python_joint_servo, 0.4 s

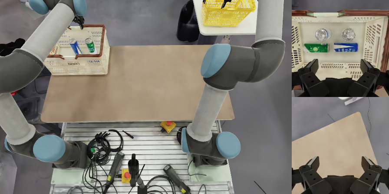R joints -190 -63 45 -72 -90 13, 678 -393 423, -1 1 -100, -40 -92 0, 85. L joints -195 -69 73 -95 -90 -15, 659 370 293, 0 0 -100, -1 -100 0, 85. Camera -149 -22 1045, 43 -1 -90, -2 -100 1
right.servo_j([-3.323, -1.100, 0.793, -1.257, -1.568, 0.234])
right.gripper.move(0.085)
left.servo_j([-3.402, -1.199, 1.275, -1.651, -1.571, -0.255])
left.gripper.move(0.085)

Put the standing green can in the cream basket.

left.servo_j([-3.394, -1.221, 1.287, -1.637, -1.570, -0.246])
